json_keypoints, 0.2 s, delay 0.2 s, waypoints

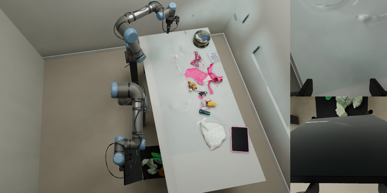R -233 -849 217, -1 0 -100, -8 -100 0, 88. L 406 376 299, -1 0 -100, -28 -96 0, 88. Camera -65 -995 1866, 6 39 -92, 99 -16 0
{"right": {"points": [-231.6, -849.3, 336.7, -228.2, -795.3, 216.8, -237.3, -902.6, 216.6]}, "left": {"points": [407.1, 376.1, 418.6, 391.7, 324.7, 298.5, 421.3, 428.1, 298.7]}}

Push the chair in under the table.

{"right": {"points": [-214.8, -857.8, 336.7, -210.2, -803.8, 216.9, -221.8, -910.7, 216.6]}, "left": {"points": [406.3, 376.6, 419.0, 390.9, 325.2, 299.0, 420.3, 428.7, 299.1]}}
